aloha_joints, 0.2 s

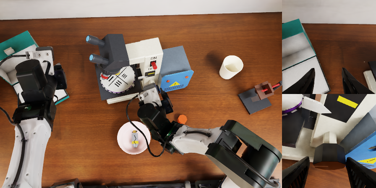R joints 49 103 37 28 42 5, 342 -26 81, 89 2 -45, 19 -93 33, 57. L joints 10 74 49 -9 1 5, 393 308 215, 83 10 -55, 9 -99 -5, 42. Camera 24 44 888, 37 -3 -93, -4 -100 1
[0.172, 1.287, 0.860, -0.153, 0.012, 0.084, 0.45, 0.853, 1.799, 0.643, 0.488, 0.726, 0.088, 0.62]

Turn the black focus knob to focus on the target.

[0.241, 1.413, 1.061, -0.285, -0.012, 0.013, 0.46, 0.854, 1.802, 0.644, 0.488, 0.730, 0.094, 0.63]
